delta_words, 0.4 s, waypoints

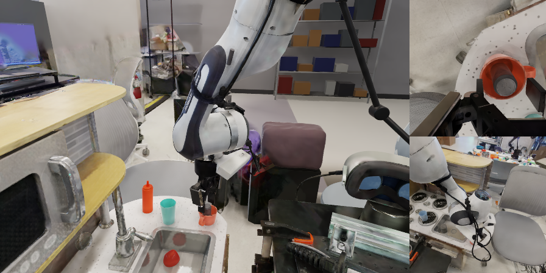R 7 473 666, 0 100 0, -53 0 -85, 55. Camera 531, 0 35 94, 100 0 0

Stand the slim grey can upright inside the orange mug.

R right 4 up 44 near 3 tipaway 0 open 33
